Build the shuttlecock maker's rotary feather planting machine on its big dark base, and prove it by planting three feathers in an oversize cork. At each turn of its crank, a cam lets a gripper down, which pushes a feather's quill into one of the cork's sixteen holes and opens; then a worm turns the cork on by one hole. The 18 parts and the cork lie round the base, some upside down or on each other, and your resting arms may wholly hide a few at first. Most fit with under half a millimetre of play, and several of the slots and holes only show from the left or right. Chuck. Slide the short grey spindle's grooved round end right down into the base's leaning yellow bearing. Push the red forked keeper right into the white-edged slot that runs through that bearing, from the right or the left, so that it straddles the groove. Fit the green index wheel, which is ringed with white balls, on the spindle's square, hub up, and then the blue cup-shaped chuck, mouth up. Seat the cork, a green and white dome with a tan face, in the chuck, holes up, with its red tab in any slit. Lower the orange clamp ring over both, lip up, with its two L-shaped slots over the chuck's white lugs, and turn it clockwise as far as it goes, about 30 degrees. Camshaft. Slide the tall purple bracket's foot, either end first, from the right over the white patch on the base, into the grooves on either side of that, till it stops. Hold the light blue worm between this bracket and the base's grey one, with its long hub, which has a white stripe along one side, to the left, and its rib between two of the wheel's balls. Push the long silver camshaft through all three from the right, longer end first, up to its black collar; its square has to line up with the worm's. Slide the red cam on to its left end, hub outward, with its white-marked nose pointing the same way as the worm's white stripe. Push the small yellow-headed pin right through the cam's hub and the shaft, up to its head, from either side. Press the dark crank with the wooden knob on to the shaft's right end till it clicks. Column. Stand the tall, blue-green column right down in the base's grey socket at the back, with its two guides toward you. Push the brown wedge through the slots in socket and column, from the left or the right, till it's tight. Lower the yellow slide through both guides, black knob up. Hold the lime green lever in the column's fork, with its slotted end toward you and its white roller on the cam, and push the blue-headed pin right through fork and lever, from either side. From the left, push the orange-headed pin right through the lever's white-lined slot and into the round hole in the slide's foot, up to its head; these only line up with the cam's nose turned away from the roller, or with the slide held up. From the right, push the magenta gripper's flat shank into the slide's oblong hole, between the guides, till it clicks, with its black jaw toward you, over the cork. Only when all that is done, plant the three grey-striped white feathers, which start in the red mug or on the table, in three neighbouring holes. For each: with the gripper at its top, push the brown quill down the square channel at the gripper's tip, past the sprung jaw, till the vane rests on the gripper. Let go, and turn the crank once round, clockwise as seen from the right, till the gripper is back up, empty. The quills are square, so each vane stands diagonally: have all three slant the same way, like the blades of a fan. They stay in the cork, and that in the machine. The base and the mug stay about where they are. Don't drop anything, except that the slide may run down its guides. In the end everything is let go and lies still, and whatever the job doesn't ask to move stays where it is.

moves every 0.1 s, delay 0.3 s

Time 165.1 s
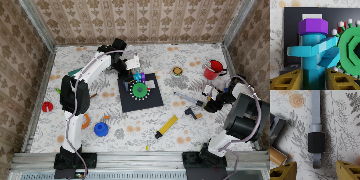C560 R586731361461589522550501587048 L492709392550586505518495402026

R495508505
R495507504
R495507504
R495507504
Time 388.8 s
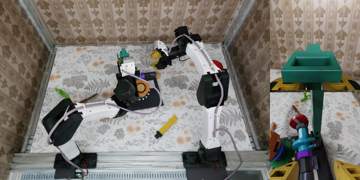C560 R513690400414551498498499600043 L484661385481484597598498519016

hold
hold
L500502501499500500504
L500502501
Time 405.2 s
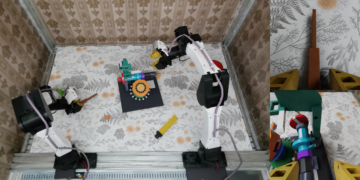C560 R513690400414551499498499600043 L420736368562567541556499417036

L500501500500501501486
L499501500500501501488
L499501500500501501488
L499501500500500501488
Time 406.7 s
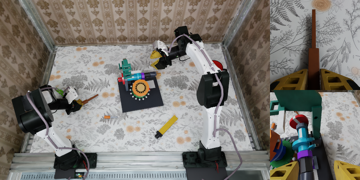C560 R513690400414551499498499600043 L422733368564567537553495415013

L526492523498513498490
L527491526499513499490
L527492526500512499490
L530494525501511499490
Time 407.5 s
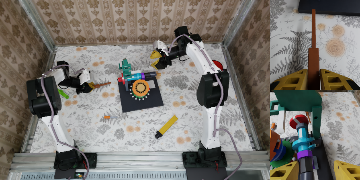C560 R513690400414551499498499600043 L438727389572567519526501403013

L512499510
L510500509
L508500510
L507499510
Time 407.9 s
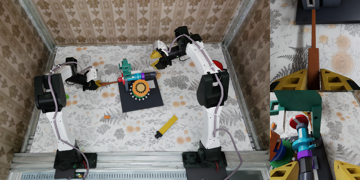C560 R513690400414551499498499600043 L446729393573567514518501402013

L507499509
L507499508
L507500507500499499490
L506501506
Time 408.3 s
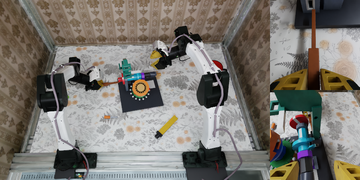C560 R513690400414551499498499600043 L449730394573567514518501402013

L503500505
L501497507
L500495507
L499495507
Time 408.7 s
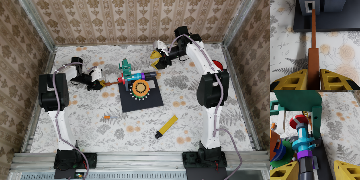C560 R513690400414551499498499600043 L451731394573567513517500401013

L499495507
L499495507
L500495507
L500496506
L500497504
L500498502
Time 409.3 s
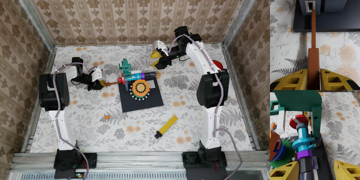C560 R513690400414551499498499600043 L451731394573567513518500402013

hold
hold
hold
hold
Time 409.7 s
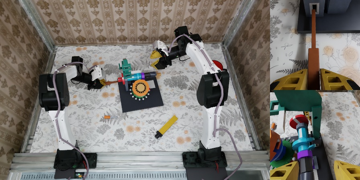C560 R513690400414551499498499600043 L451731396573566515519501402013

hold
L501500499
L502500500
L503500500
L504500500
L505500500
L505500500
L505500500
L505500500
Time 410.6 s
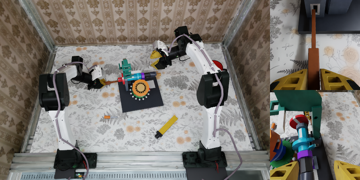C560 R513690400414551499498499600043 L451730396573566515519501402013

L504500500
L503500500
L502500500
hold
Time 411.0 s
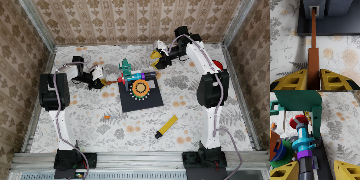C560 R513690400414551499498499600043 L452730396573566514519500402013

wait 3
L502501499501501500508
L503501500
L506500500
L508499500501501499500
L508499500
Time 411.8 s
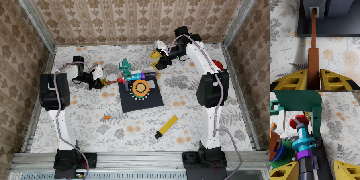C560 R513690400414551499498499600043 L453730396573566514519500402014

L511499501
L514498501502502498500
L516497501502502498500
L515496501502502497500
L509497500
L508497500
L508497499
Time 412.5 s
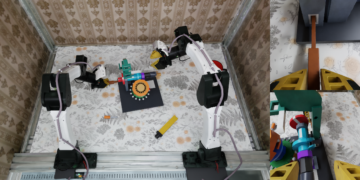C560 R513690400414551499498499600043 L457730397574566514517503401014

L509497500
L510497500
L509497500
L510497500
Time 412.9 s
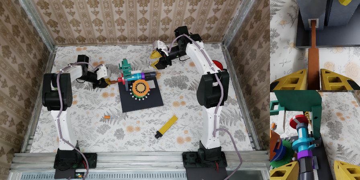C560 R513690400414551499498499600043 L459730397574566514517502402014

L510497500
L509497500
L510497501
L510497501
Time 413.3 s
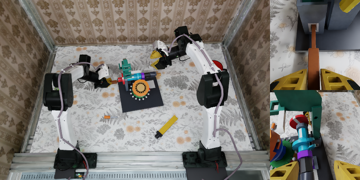C560 R513690400414551499498499600043 L461730397574566514517502402014

L510497501
L511497501
L511497501
L509497501
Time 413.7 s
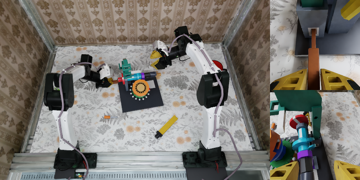C560 R513690400414551499498499600043 L463730398574566514518502402014

L510497501
L511497501
L510497501
L510497501
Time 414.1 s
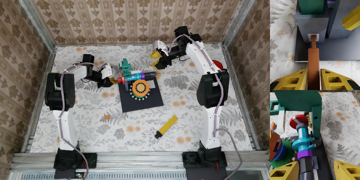C560 R513690400414551499498499600043 L465730398574566514518502402014

L511497501
L510497501
L512495501502503497500
L514493501503504496500
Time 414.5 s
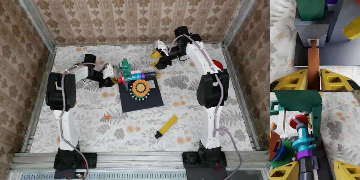C560 R513690400414551499498499600043 L467730398574566515518502402014

L514493501503504496500
L516491501503504495500
L518489501504505494500
L518489501504505494500
L521488501505506493500
L523486501505507492500
L523486501505507492500
L526484501506507491500
L528482500506508490500
L528482500506508490500
L530480500507509489500
L533478500507510488500
L533478500507510488500
L500500500500500500500
hold
L502499500
L502499500
R510496500500503499500 L501499499500500501500
R520492499499506498500 L501499499499500502500
R533487498500510497495 L501498498499500501514
R543481497501514496495 L501497498499501501514
R543477497502515496500 L501496498499501501509
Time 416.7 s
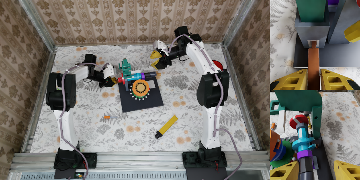C560 R514690400414551499498500600043 L467730398574566515519501402014

R543480497503516496500 L493492497
R543488498503517496500 L486489496
R542496499502517495500 L482487495498500501500
R545499501502518495500 L478482495497497502500
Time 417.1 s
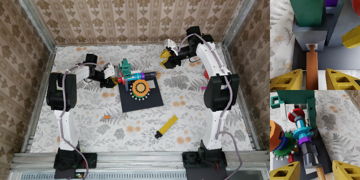C560 R526686399415553508511501599039 L468729398574566514518501402027

R545500502503519495500 L472478497496494502500
R541501501503517495500 L472478497496493502500
R541503500503518495500 L471475497495489503500
R542505501504519495500 L471473498493486504500
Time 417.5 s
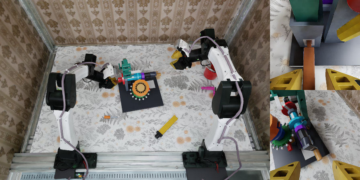C560 R539686398419555521527502596039 L466730396573567511518497402027

R539506500503518496500 L472473498493486505500
R541506501504518496500 L470476497491484505505
R542508502505519495500 L468478496490482506505
R538508501504518495500 L469479496491483506500
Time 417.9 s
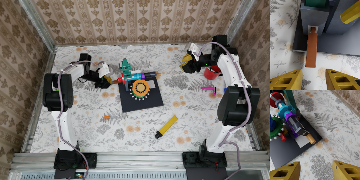C560 R552689396426558534543503590039 L460727396572568513527490404027

R539509500504519495500 L468477496491482506500
R540510500505519495500 L468478495490482506500
R537509499505518496500 L470480495491483505500
R539511499505519495500 L469480494491482506500
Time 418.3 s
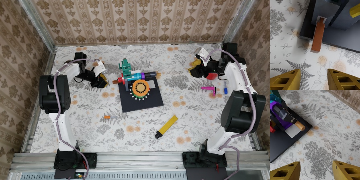C560 R563693394434560545558503581039 L454725396568572515540481411032

R540511499505520495500 L468479495491481506500
R537509499505518495500 L471478495493483506500
R539510498505519495500 L470479494492482505500
R541511498506520495500 L469479493491481506500
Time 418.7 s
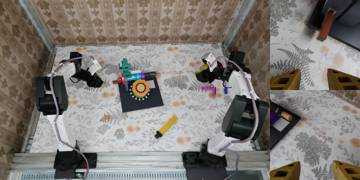C560 R574699392443561555571503570039 L448724395563576517554473420032

R536509497505519495500 L471480494492483505500
R538509496505520495500 L469480493492482506500
R540509496506521495500 L468479493492481506500
R536507496506519495500 L471479493493483506500
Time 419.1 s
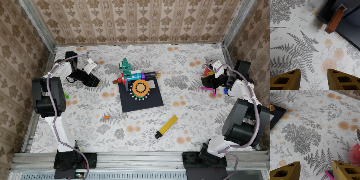C560 R584706388454562564582503557039 L442722394558579519566467433032

R538509495506520495500 L470479493493481506500
R539508494507522495500 L468479492492480506500
R535504495507519495500 L472480492494483506500
R537505494507521495500 L469480491493481506500
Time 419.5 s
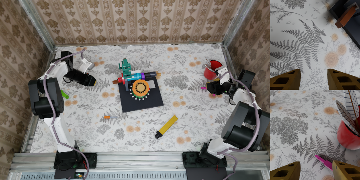C560 R593713385466562570591503542039 L436721393553582520576463447032

R539505494508522494500 L468480491492479506500
R534504494507519494500 L472480492494483506500
R537504492507521494500 L470480491493481506500
R541502493509523494500 L468480490492479506500
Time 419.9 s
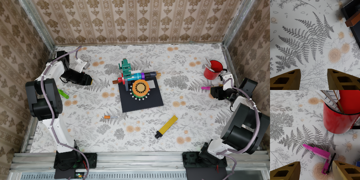C560 R601719381478562575597503525039 L430720391548585520584461464032

R544507489509526494500 L464480488491475507500
R544510488508527495500 L462480488491474507500
R539515501506523496500 L462481487490473507500
R534522512504519497500 L463482487490473507500
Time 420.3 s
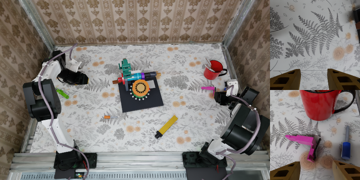C560 R609724376493561579600503507039 L424720390543588520590460483032

R526514514504514497500 L463483486490473508500
R521500510505510495500 L463485485490472508500
R516487510507506493500 L463485485490472508500
R513487508506505493500 L462485486491472508500
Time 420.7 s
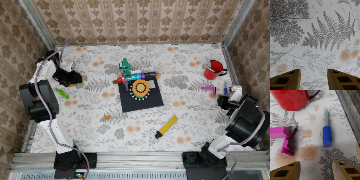C560 R617734374506561579599505488039 L416719389536591520592462509032

R511490507504504494500 L462485487491472508500
R510492506504504495500 L462487487491472508500
R508493505503503496500 L461490487491471508500
R506495503502502497500 L461494487491471508500
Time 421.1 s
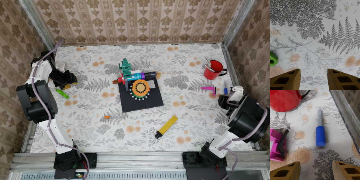C560 R620734375510560580599505484039 L408719387528594518588467535032

R503498501 L460498488491471508500
L460501489491472508500
L468502490493479507500
L472508490493484506500
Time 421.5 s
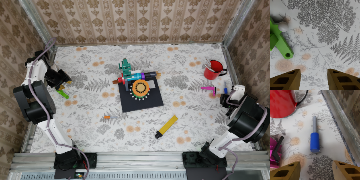C560 R622732376515557581598501481039 L400718386520596519576472559032

L474512491493487506500
L474514491493489506500
L475513492494490505500
L478508493496492505500
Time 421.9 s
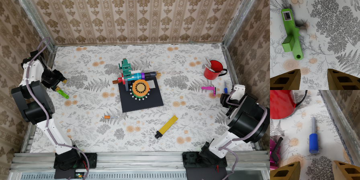C560 R622732376515557581598501481039 L394718385514597518564477573032

L480507494497495505500
L481507495497497505500
L481510494497498505500
L480512494497499504500
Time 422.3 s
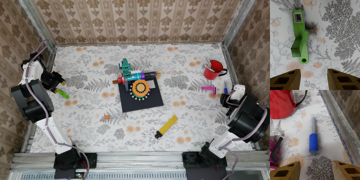C560 R622732376515557581598501481039 L391722384513598515559480578032

L481510494497499505500
L483507493497499505500
L485505493497500505500
L486504492498500505500
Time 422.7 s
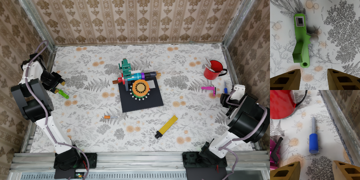C560 R622732376515557581598501481039 L390724384513598515558480579032

L486504492497500505500
L486504492497500504500
L488504492497500504500
L492503494498500503500
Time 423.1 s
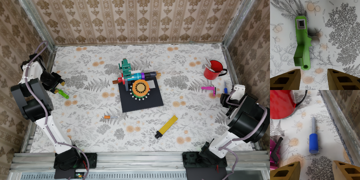C560 R622732376515557581598501481039 L389724384513598515558480579032

L497502496
L500502497
L501502497
L502501498
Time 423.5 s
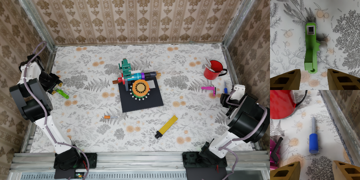C560 R622732376515557581598501481039 L385725383509599514558484580032

hold
hold
hold
L499501500502500501500
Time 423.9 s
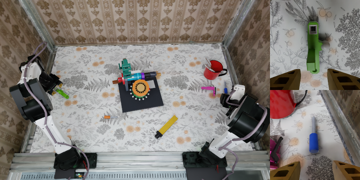C560 R622732376515557581598501481039 L385725382509599513559485580032

L498502500504500502500
L499504500504500502500
L498502503504500502500
L498499507504500502500
L499500509505501502500
